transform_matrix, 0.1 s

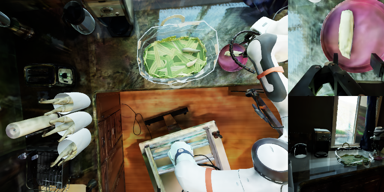R 546 -524 304, -1 -4 -100, -95 31 -1, 56. Camera 490 51 1066, -4 9 -100, -31 -95 -7
matrix: -0.315 -0.949 -0.006 0.546 -0.949 0.315 -0.035 -0.524 0.035 -0.005 -0.999 0.304; gripper: 0.056

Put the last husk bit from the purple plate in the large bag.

matrix: -0.299 -0.954 -0.004 0.544 -0.954 0.299 -0.001 -0.537 0.002 0.003 -1.000 0.296
